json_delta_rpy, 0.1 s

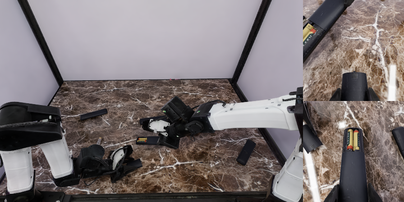R 222 -38 88, 24 49 -84, 97 -19 17, 37. L 150 73 14, 36 -82 -44, -92 -40 0, 36. Camera -174 -20 663, 73 3 -68, 4 -100 -1

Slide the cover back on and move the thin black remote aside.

{"right": {"position": {"x": 7.0, "y": 0.0, "z": 5.9}, "rotation": {"roll": -0.3, "pitch": 2.2, "yaw": 6.9}, "grip": 0.00}, "left": {"position": {"x": -1.1, "y": 1.7, "z": -1.0}, "rotation": {"roll": 1.2, "pitch": 0.6, "yaw": 0.1}, "grip": 0.32}}
